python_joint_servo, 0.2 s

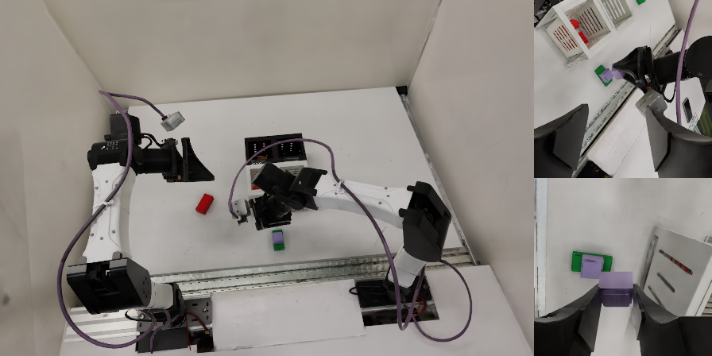R joints 56 97 76 -44 -11 -45, 207 20 122, 8 46 -88, 96 20 19, 31. L joints 3 81 85 -69 57 10, 265 178 290, 27 -83 -49, -48 -56 68, 62. Camera -184 49 966, 53 -3 -85, -10 -100 -2
right.servo_j([0.980, 1.686, 1.328, -0.769, -0.191, -0.791])
right.gripper.move(0.031)
left.servo_j([0.048, 1.408, 1.485, -1.210, 0.998, 0.168])
left.gripper.move(0.062)

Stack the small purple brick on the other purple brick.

right.servo_j([1.006, 1.879, 1.538, -1.052, -0.074, -0.658])
right.gripper.move(0.020)
left.servo_j([0.049, 1.408, 1.480, -1.239, 0.980, 0.186])
left.gripper.move(0.063)
